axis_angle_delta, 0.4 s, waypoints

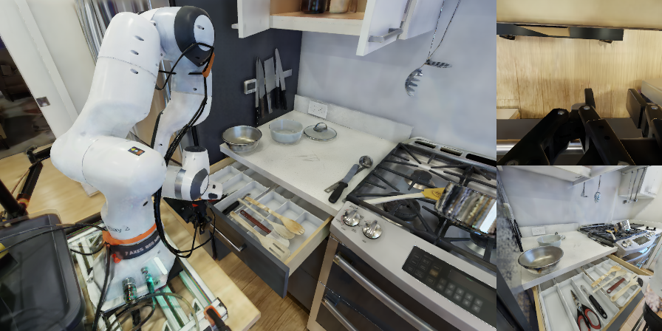R 204 107 -96, -12 -1 -99, -7 100 0, 37. Camera -41 -505 637, 52 63 -58, 76 -64 -2

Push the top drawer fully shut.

position: 0.2 0.0 0.2; rotation: 0.46 -0.85 -0.25 0.2; gripper: 3.7
